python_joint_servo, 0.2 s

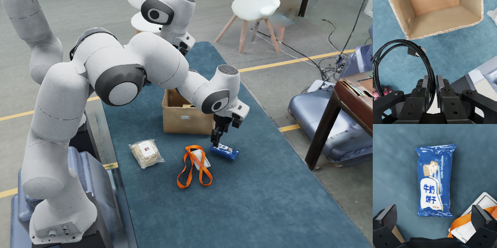R joints -4 27 18 -116 -12 140 22, 586 -117 84, 0 0 -100, -72 -70 0, 85. L joints -4 -5 -10 -126 2 101 -24, 414 156 264, -31 13 -94, -58 -81 8, 8. Camera 207 -906 1020, 20 68 -70, 96 -29 0
right.servo_j([-0.078, 0.463, 0.313, -2.022, -0.214, 2.449, 0.382])
right.gripper.move(0.085)
left.servo_j([-0.064, -0.087, -0.180, -2.196, 0.040, 1.767, -0.412])
left.gripper.move(0.008)

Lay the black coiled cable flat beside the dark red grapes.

left.servo_j([-0.060, -0.181, -0.187, -2.340, 0.111, 1.881, -0.565])
left.gripper.move(0.000)
